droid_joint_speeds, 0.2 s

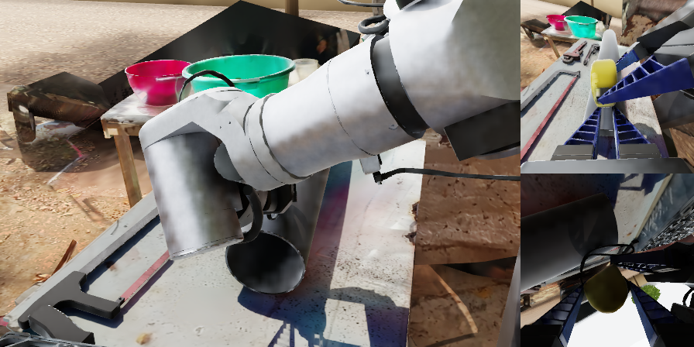R joints -108 -14 98 -103 146 -69 52, 393 180 176, 62 36 -70, -9 91 39, 79. L joints -48 74 -66 -70 -18 -64 13, 384 209 144, 9 -89 -44, -97 -18 17, 23. Camera 154 819 472, 33 -85 -41, -93 -36 0

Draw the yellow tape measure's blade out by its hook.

[0.00, 0.00, 0.00, 0.00, 0.00, 0.00, 0.00, 0.62, 0.00, 0.00, 0.00, 0.00, 0.00, 0.01, 0.00, 1.00]
